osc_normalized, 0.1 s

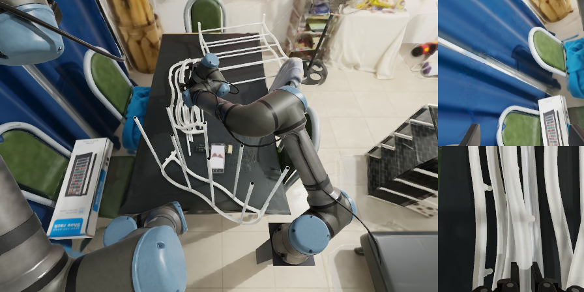R 764 169 59, 14 48 -87, 10 -88 -47, 14. L 349 386 742, 54 53 -65, 1 -78 -62, 88. Camera -117 -17 972, 52 0 -86, 0 -100 0

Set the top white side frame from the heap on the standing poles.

[0.000, 0.000, 0.060, 0.000, 0.000, 0.000, 1.00, 0.000, 0.000, 0.000, 0.000, 0.000, 0.000, -1.00]
